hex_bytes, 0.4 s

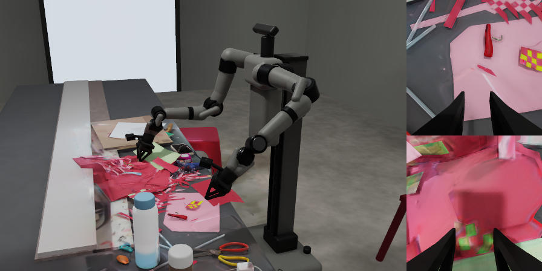R -315 825 1928, -38 91 -15, -37 0 93, 39. L 19 712 1330, -63 77 11, 17 0 99, 26. Camera 841, 0 34 94, 100 0 0

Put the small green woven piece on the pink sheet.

81C7DD76E80F7FA7E8A06800800800800800800B0A
